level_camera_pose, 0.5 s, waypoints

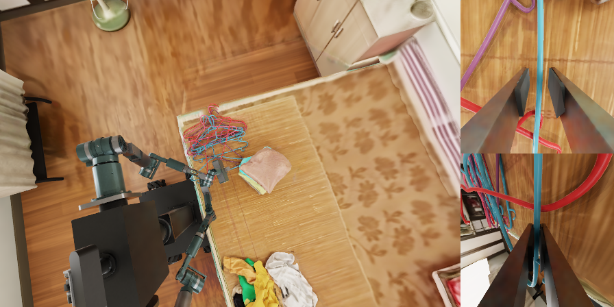R -187 1363 65, -22 68 70, 16 73 -67, 5. L -35 1370 114, 25 96 11, 36 1 -93, 22. Camera 1401, 0 99 17, 100 0 0
R453841266478568570516573433005 L491843279525596511536501407022

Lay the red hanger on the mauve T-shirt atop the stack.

R453841266478568570516573433000 L489821283524597510540500408022
